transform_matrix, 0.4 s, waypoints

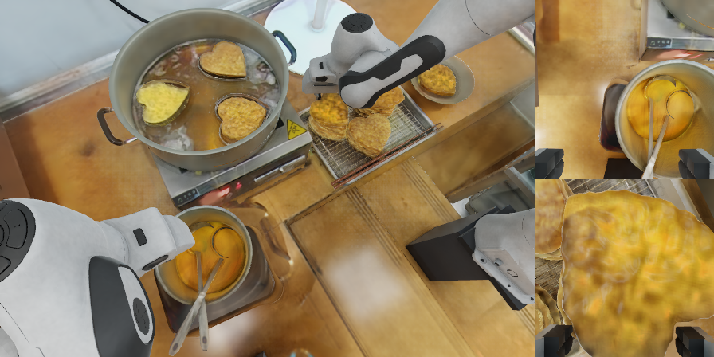R 594 -250 110, -1 0 -100, 48 88 0, 73. L 329 370 429, -1 2 -100, 0 -100 -2, 78. Camera 212 206 928, 28 -16 -95, -50 -87 0
right matrix: -0.879 0.476 -0.007 0.594 0.476 0.879 0.003 -0.250 0.007 0.000 -1.000 0.110; gripper: 0.073
left matrix: 1.000 0.001 -0.014 0.329 0.001 -1.000 0.020 0.370 -0.014 -0.020 -1.000 0.429; gripper: 0.078

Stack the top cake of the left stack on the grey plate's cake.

right matrix: -0.881 0.473 -0.004 0.594 0.473 0.881 0.000 -0.251 0.004 -0.002 -1.000 0.109; gripper: 0.076
